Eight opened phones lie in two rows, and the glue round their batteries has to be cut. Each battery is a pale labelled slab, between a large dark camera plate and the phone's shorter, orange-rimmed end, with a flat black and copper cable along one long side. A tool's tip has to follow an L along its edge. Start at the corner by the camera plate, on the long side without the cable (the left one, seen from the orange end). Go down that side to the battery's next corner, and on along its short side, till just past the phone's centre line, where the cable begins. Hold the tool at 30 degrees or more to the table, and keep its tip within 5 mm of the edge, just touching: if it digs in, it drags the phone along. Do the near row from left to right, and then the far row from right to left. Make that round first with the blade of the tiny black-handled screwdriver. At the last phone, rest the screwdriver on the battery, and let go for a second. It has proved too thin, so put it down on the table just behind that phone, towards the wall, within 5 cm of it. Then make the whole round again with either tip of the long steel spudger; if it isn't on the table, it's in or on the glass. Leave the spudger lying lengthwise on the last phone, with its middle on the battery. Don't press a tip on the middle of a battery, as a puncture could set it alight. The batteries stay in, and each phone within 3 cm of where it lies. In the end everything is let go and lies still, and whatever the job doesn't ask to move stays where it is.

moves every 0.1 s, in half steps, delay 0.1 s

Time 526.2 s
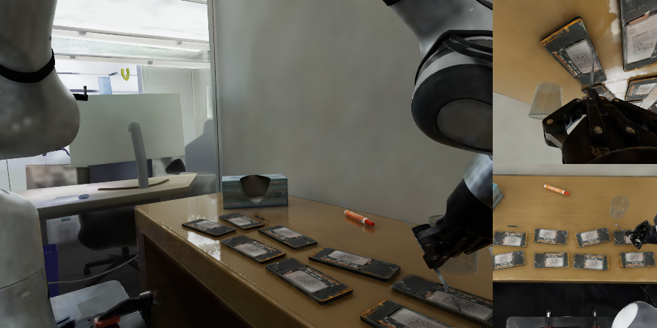C507 R570554369492577564401502485005e476437326

R522502481499500502495
R519502486
R516502491
R512500496
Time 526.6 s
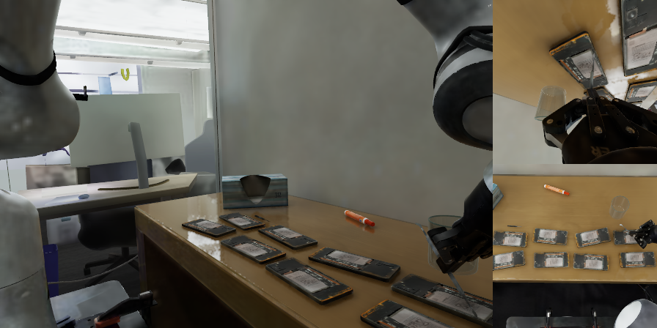C507 R573555366491577563401501485005e478439325

R509500497
R509500501
R508500503
R510500509499500502495
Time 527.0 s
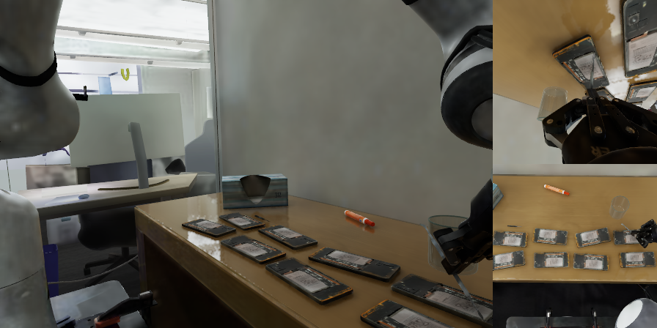C507 R574555366491577563401501486005e479440325

R515500513
R523500520
R529500522
R530502523
